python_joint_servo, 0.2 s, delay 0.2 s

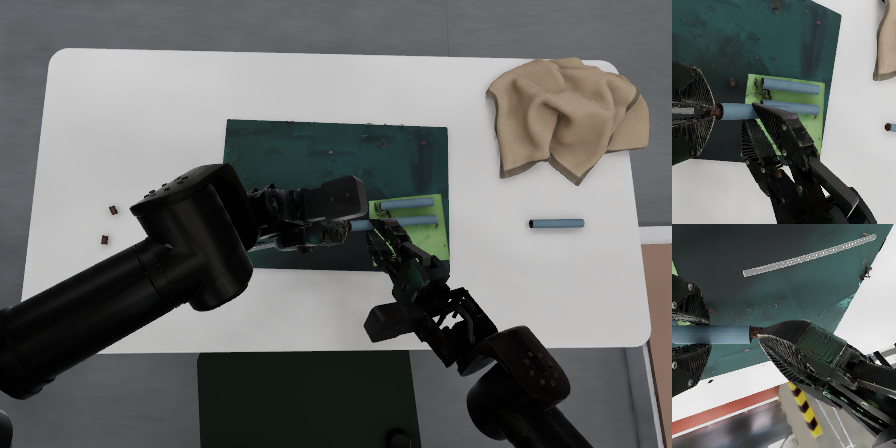R joints 11 -35 29 -100 34 10 6, 427 -153 85, 77 37 -52, 63 -29 72, 17. L joints -56 18 -81 -82 25 45 -32, 428 -93 113, 3 -51 -86, -100 -6 0, 5. Camera 308 -34 850, 17 -7 -98, -10 -99 5
right.servo_j([0.184, -0.604, 0.506, -1.739, 0.592, 0.169, 0.097])
right.gripper.move(0.017)
left.servo_j([-0.973, 0.318, -1.413, -1.435, 0.443, 0.780, -0.566])
left.gripper.move(0.005)

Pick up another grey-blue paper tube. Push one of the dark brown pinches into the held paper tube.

right.servo_j([0.184, -0.605, 0.506, -1.739, 0.591, 0.168, 0.097])
right.gripper.move(0.011)
left.servo_j([-0.968, 0.288, -1.416, -1.401, 0.439, 0.774, -0.563])
left.gripper.move(0.002)
